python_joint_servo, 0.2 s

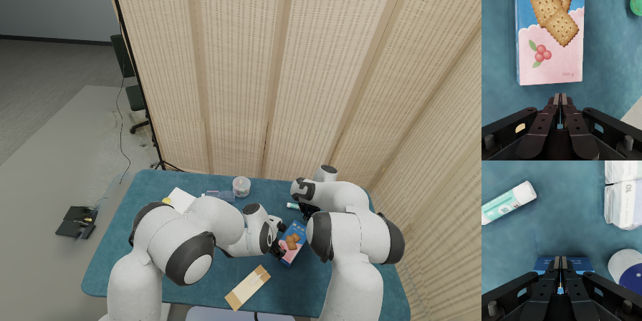R joints -3 29 -5 -111 8 134 -23, 590 -314 79, -10 7 -99, -57 -82 0, 1. L joints -16 22 -27 -132 -40 157 -16, 380 -162 80, -14 -42 -90, -51 -74 43, 2. Camera -74 9 1126, 70 2 -71, 6 -100 3
right.servo_j([-0.045, 0.508, -0.083, -1.942, 0.144, 2.334, -0.409])
right.gripper.move(0.001)
left.servo_j([-0.282, 0.391, -0.467, -2.296, -0.693, 2.746, -0.286])
left.gripper.move(0.002)

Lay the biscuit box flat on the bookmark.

right.servo_j([-0.043, 0.535, -0.081, -1.930, 0.143, 2.350, -0.406])
right.gripper.move(0.000)
left.servo_j([-0.283, 0.415, -0.470, -2.298, -0.700, 2.771, -0.275])
left.gripper.move(0.000)
